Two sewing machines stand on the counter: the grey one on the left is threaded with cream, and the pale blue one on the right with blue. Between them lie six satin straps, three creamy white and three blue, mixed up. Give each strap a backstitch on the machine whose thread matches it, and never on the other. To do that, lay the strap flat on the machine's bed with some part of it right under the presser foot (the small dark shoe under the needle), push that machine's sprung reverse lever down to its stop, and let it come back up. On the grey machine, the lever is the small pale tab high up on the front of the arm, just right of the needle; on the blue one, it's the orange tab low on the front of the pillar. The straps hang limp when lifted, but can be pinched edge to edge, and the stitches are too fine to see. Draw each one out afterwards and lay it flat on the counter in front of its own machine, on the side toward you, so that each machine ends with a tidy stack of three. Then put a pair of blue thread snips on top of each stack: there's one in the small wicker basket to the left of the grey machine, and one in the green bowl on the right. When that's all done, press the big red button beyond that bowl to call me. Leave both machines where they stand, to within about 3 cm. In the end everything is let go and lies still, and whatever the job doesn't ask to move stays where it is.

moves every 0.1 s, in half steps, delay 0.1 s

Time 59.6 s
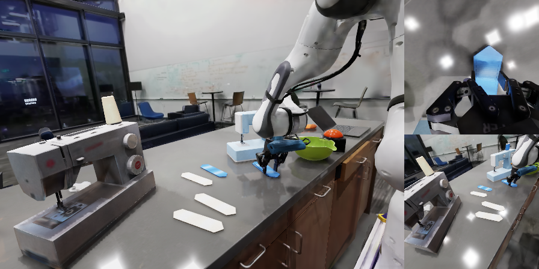C514 R570602454498598518401501483049e586460360

R492494516504498505490
R493496515504498505490
R494496513
R498498511
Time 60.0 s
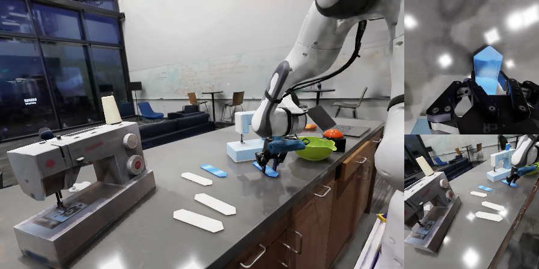C514 R569602455496598519402500482049e586460360

R502498508
R503500507
R501500506
hold
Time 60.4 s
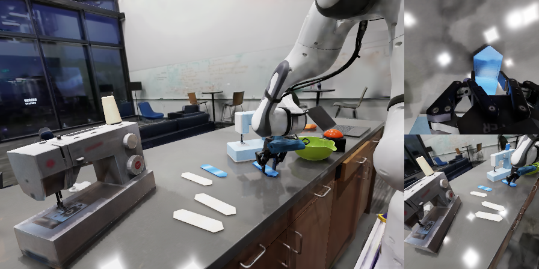C514 R569601456496598520402499482049e586460360

hold
hold
hold
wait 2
R499500497500500500523
